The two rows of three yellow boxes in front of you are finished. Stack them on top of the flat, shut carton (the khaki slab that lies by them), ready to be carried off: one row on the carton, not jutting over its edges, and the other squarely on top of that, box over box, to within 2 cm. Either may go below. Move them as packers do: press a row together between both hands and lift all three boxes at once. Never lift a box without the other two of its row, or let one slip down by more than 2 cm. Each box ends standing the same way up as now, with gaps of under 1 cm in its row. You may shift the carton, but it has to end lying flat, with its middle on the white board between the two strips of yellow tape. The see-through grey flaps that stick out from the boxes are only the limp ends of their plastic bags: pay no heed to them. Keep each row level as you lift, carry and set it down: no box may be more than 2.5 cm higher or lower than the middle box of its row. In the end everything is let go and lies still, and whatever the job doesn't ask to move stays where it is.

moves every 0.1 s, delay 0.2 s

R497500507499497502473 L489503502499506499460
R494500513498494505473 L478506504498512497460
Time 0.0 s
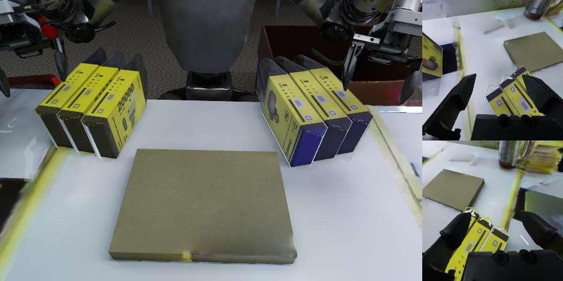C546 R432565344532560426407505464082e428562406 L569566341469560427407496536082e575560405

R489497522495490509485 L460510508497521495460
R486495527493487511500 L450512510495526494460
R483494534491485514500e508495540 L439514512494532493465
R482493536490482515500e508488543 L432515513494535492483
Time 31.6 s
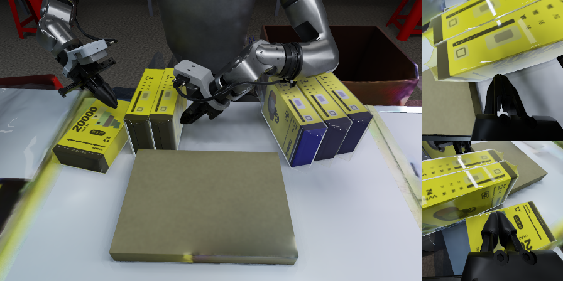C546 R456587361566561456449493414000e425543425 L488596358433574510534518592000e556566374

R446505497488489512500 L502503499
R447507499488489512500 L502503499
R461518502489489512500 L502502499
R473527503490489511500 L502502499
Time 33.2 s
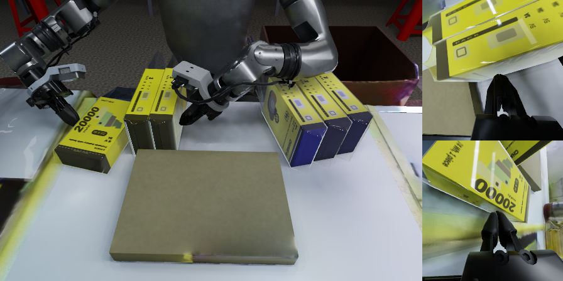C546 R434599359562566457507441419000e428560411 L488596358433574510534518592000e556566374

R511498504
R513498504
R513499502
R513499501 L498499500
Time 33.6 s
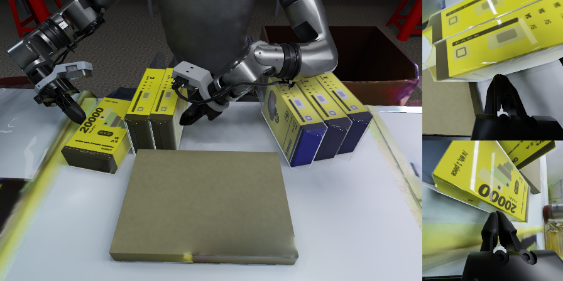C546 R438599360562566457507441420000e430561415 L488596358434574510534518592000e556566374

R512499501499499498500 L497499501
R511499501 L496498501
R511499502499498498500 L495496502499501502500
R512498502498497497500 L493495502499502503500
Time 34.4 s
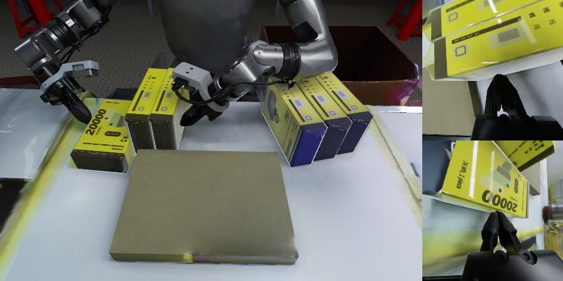C546 R440599360560567456506441419000e431562418 L488597358435575510533517593000e555566374

R511498501498497497500 L494495502499502503500
R511498501498497497500 L494495502499502503500
R511498501498497497500 L493495502499502503500
R511498501497496497500 L494495502499502503500
R511497501497496497500 L493494501498502503500
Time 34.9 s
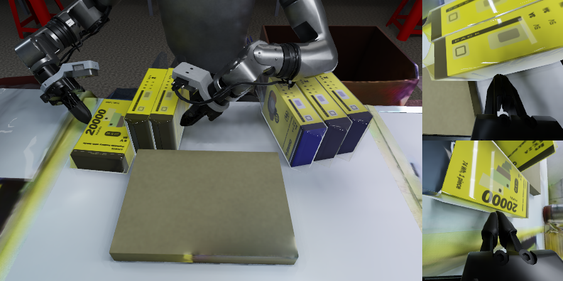C546 R440599360560567456506441419000e431562418 L488597358435575510533517593000e555566374

R511496500497496497500 L492493501498502503500
R511495499496497497500 L492493501498502503500
R511494498495497496500 L492493501498502504500
R511492499496497497500 L492493501498502504500
R511491499496497497500 L492493501498502504500
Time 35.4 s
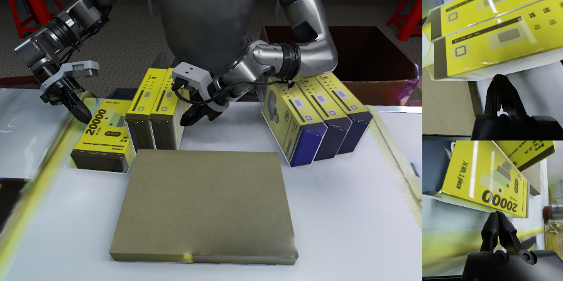C546 R440599360560567456506441419000e431562418 L488597358435575510533517593000e555566374

R510489499496497497500 L492493501498502504500
R510488499496496496500 L492493501498502504500
R510485500497496496500 L492493501498502504500
R510485500497497496500 L492493501498502504500
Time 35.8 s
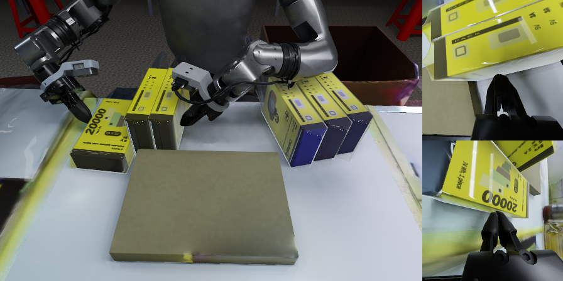C546 R440598360560567456507442419000e431561419 L488597358435575510533517593000e555566374

R510485500497498496500 L492493501498502504500
R510484500497498496500 L492493501498502504500
R510484501498497497500 L492493501498502504500
R510484500498497497500 L492493501498502504500
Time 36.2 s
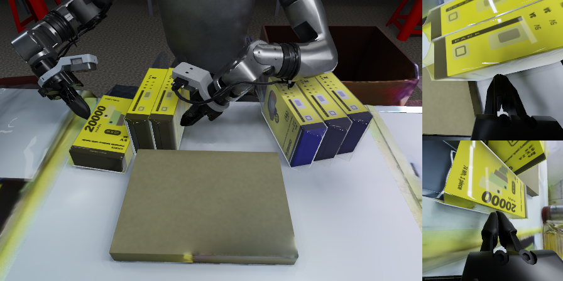C546 R440595361560568457507442419000e430559420 L488597358435575510533517593000e555566374

R511485500498498497500 L492493501498502504500
R511486500498498496500 L492494501498502504500
R511486500498498496500 L492494501498502504500
R512486500498498496500 L492493501498502504500
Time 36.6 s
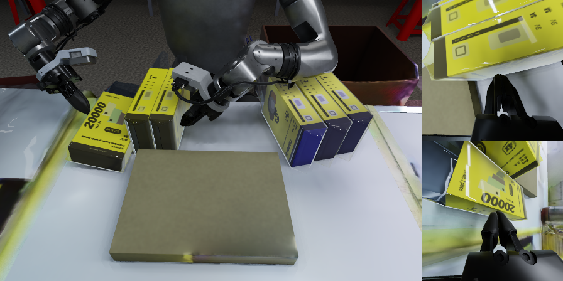C546 R441592361560569459508444418000e429557421 L488597358435576509533517593000e555566374

R512487500498498497500 L492494500498502504500
R512487500498498497500 L493494500498502504500
R512488500498498497500 L493494500498502504500
R513488500498499496500 L493494500498501503500
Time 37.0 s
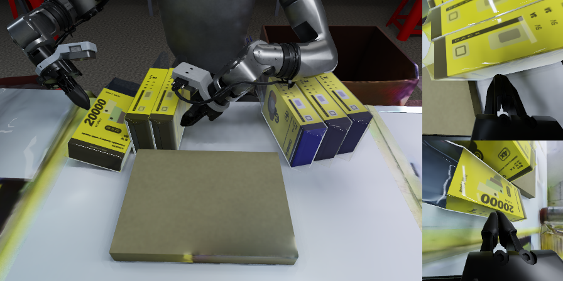C546 R442589361559569459508445417000e428555422 L488597358435576509533517593000e555566374

R513488499499499496500 L494495500499501503500
R514488499499498497500 L494495500499501503500
R514489499499498497500 L494495500499501503500
R515490499498499496500 L495496500499501503500
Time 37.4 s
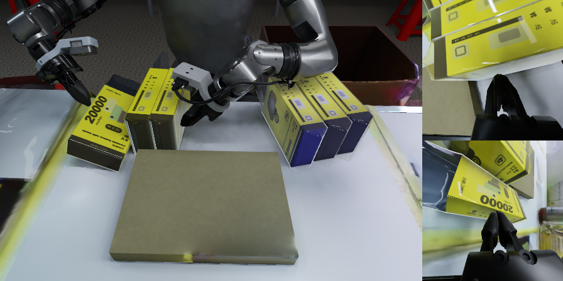C546 R443587361559570460508445417000e428554424 L488597358435576510533517593000e556566374

R515491499498499496500 L495496500499501503500
R516491498498499496500 L495496500
R517492498498499496500 L495496500
R517492499499499496500 L495496500499500502500
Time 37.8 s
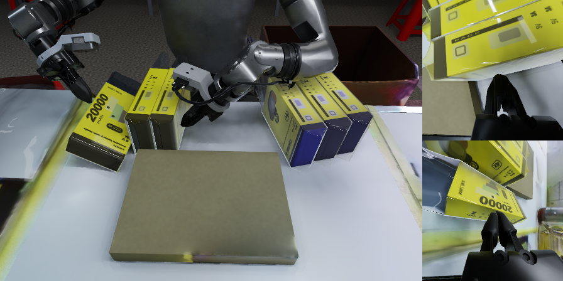C546 R444585361557571459508446416000e428553424 L489597358435576510534517593000e556566374

R517493499499499496500 L495496500
R517495500499499496500 L495496500
R517496500500499497500 L494496501499501503500
R517498501 L494496501499501503500
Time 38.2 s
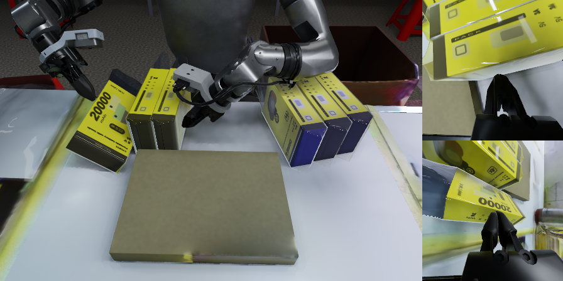C546 R447582360557570458508444417000e428552425 L489597357436576509533516593000e556566374

R515500501 L494496501499501503500
R513502501502501498500 L494496501499501503500
R511504501503502499500 L495496501499501503500
R510505501503502500500 L495496501499501503500
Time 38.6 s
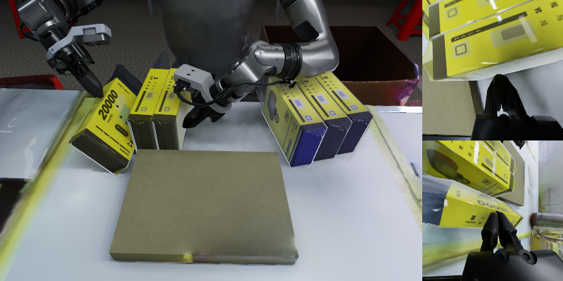C546 R452580359560567456508441420000e428552425 L490597357436576509532516593000e556566374

R509506501503502500500 L495497501499501503500
R508507501503503500500 L495497501
R508509502504503501500 L495497501
R508509501504503501500 L496497501
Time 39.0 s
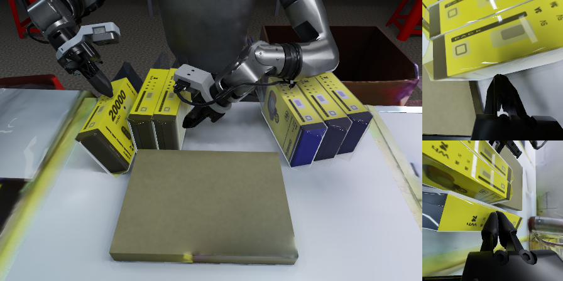C546 R457579358561566456508440421000e428553425 L489597357436576509532517593000e556566374

R503509501504503501500 L496497501
R498508502504504501500 L496497501
R495507502504504501500 L496497501
R495507502504504501500 L496497501
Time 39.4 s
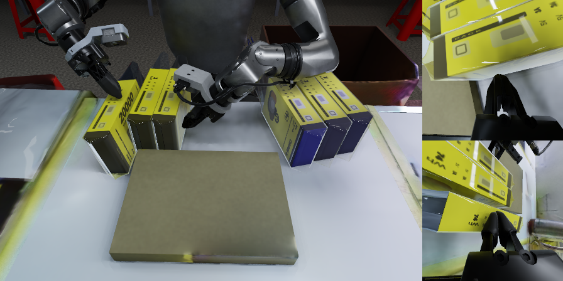C546 R461579358562565456508439421000e429554424 L489597357436576508532517593000e556566374

R495507502504503501500 L496497501
R495507502504503501500 L496497501
R495507502504503501500 L496497501
R494507502504503501500 L497497501
R496500501504504500500 L504499499500500501500
R498493499504504499500 L510501497501500500500
R497489492507506501500 L510499499
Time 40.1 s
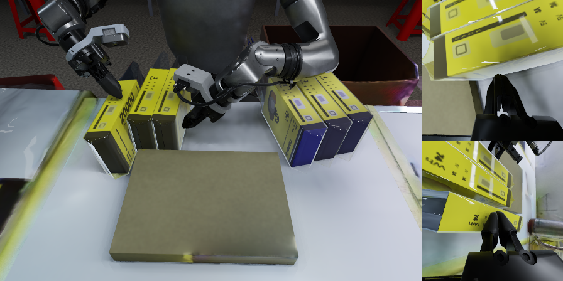C546 R461579358561565456508439421000e429554424 L489597357435576508532518593000e556566374

R499485484507507501500 L509499500501501498500
R496491473510509502500 L506497504501503498500
R494498466511510501500 L506496505501504498500
R493504463513510501500 L506495505500504498500
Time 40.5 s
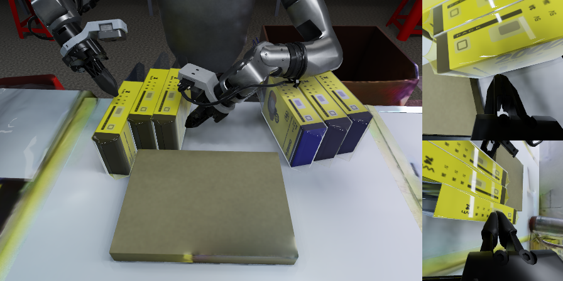C546 R461576355558570458507444418000e426552421 L491597357434575509533518593000e558565375

R491508462513511501500 L506495505500504498500
R491509462514511502500 L506495506500504498500
R490511463514512502500 L506495506500504498500
R489515465515511502500 L506496505500503498500
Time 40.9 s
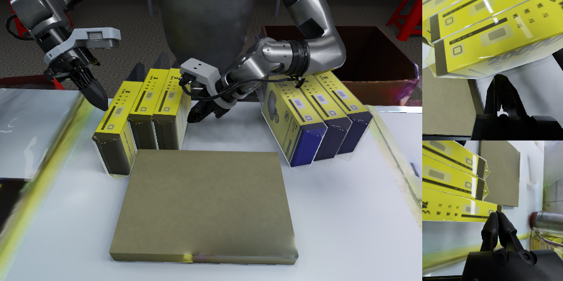C546 R460573339552576461504452412000e421546401 L492595359436576513539518590000e559564374

R488517465515511503500 L505496504500503497500
R488526474514511505500 L505497503501502497500
R488532483513511506500 L505498503501502497500
R489532493512510506500 L505500502
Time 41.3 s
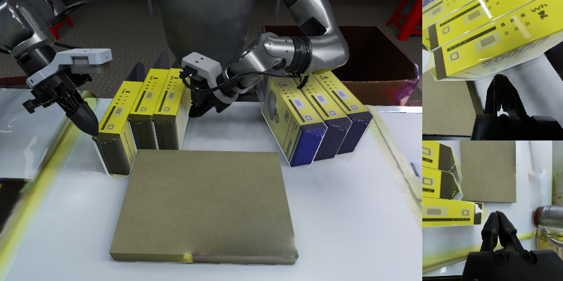C546 R460576326548581468497465407000e424545386 L493593361437576515543518588000e560563374

R491525496510509505500 L504500500
R493517498505507504500 L504501500
R494512497502505502500 L504501499
R496505500499504501500 L504501499
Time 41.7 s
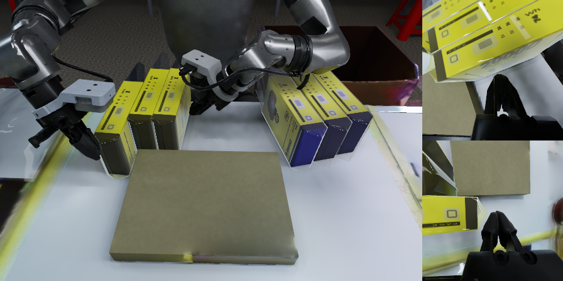C546 R458586325541588477491478403000e427548380 L493592362438577517545518588000e560563373

R497501504498503501500 L504502499
R499498509499502501500 L502501499
R500497511
R502500514502501499500
